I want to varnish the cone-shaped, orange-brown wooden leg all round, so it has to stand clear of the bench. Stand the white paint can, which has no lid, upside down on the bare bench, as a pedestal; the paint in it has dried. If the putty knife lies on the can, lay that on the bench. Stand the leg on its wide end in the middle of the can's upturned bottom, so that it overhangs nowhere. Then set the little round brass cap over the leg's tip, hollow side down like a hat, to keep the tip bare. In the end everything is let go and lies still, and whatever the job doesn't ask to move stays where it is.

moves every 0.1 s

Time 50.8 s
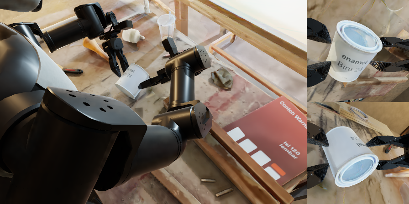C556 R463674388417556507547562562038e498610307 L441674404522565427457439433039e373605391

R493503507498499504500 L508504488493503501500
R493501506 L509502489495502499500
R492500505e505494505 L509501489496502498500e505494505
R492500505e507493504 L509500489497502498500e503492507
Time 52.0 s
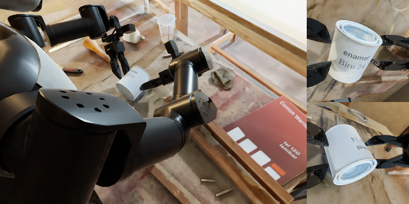C556 R463678389416554506546565561038e500606311 L441677404520562424458436436039e376601395

R490495505 L509496490498502498500
R490495505 L509496490498502498500
R492496504 L508497491498502498500
R493497503 L507497492498502497500
R497498501501500501500 L504499496498502497500
R501500499 L502500499498502498500e506493505
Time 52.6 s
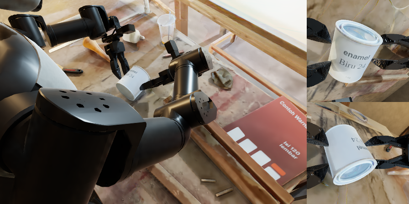C556 R463678389416554506546564561039e500606311 L441677404520561423456436437039e377600395

R505501497e510498495 L499501502e505491507
R507502495501501500500e512498493 L494502506
R509504495506500495500 L494504507505501496500
R507504496510500492500 L496503506510501492500
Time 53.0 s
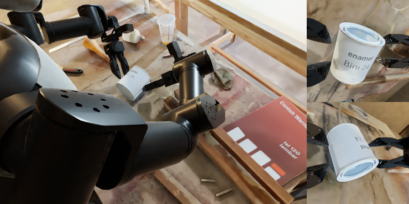C556 R466678388418557511549558565038e504607305 L439678406521564426452441435038e374598396

R501502496516500489500 L498501502516501487500
R500500498520500486500 L500499500520500484500
R498500497521499485500 L498498498521501483500e442491491
R497499498522499484500 L498498498521501483500e447488489
